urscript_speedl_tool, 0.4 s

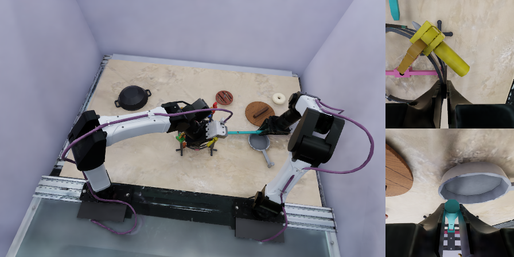R 337 817 422, -25 97 -1, 3 0 -100, 17. L 43 750 335, 50 86 1, 1 0 -100, 8. Camera 864, 2 88 47, 100 -2 0

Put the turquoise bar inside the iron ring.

speedl(in_tool([-0.007, 0.007, 0.004, 0.00, 0.12, 0.09]), a=5) # right
rq_move(248) # right
speedl(in_tool([0.000, 0.000, 0.000, 0.00, 0.01, 0.00]), a=5) # left
rq_move(255) # left
